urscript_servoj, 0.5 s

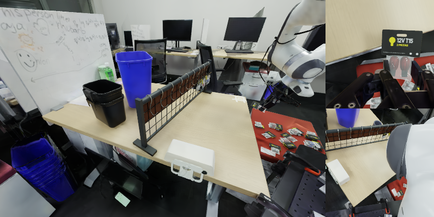R joints 19 35 -56 -140 94 143 52, 380 -316 58, 35 -1 -93, 21 -97 9, 37. Camera 229 513 460, 67 -51 -54, -61 -79 -1
servoj([0.3360, 0.6098, -0.9737, -2.4439, 1.6441, 2.4917, 0.9117])
rq_move(149)

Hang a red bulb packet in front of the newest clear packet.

servoj([0.5589, 0.4854, -0.9109, -2.1993, 1.7902, 2.4547, 1.1327])
rq_move(181)
